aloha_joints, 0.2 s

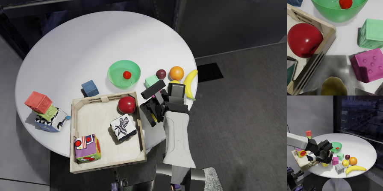R joints -23 114 84 -31 -28 -40, 440 -124 36, 58 28 -77, 42 -91 -1, 74. Camera 150 1 766, 47 -12 -88, -25 -97 0
[-0.398, 1.987, 1.458, -0.537, -0.496, -0.703, 1.00]

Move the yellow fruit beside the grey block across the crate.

[-0.389, 1.984, 1.437, -0.526, -0.482, -0.691, 1.00]
